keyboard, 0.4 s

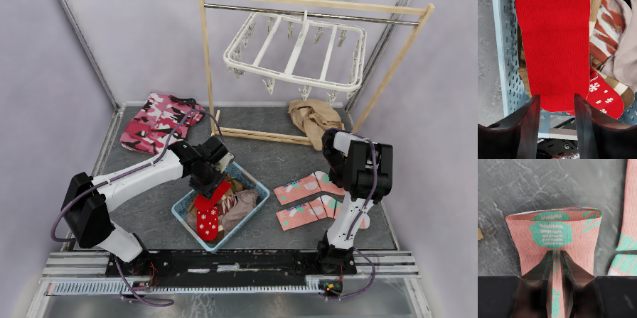R 423 861 486, 60 76 -24, -38 0 -93, 7. L -92 759 391, 17 96 23, 80 0 -60, 32. Camera 891, 2 82 57, 100 -2 0

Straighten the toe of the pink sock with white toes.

R> a1 x6 L> x1
